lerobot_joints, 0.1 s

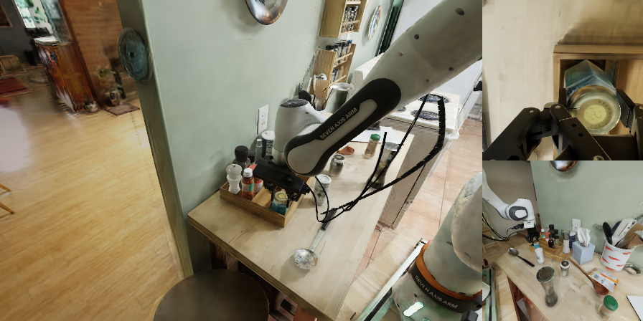R joints 11 -5 6 -149 0 146 84, 418 120 71, 0 0 -100, 94 35 0, 52. Camera 37 566 629, 66 -49 -57, -59 -81 0
{"j1.pos": 10.6, "j2.pos": -4.6, "j3.pos": 5.6, "j4.pos": -149.4, "j5.pos": 0.4, "j6.pos": 146.2, "j7.pos": 84.2, "grip.pos": 59}

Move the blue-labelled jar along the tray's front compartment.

{"j1.pos": 10.6, "j2.pos": -4.0, "j3.pos": 5.6, "j4.pos": -149.4, "j5.pos": 0.2, "j6.pos": 146.7, "j7.pos": 84.4, "grip.pos": 14}
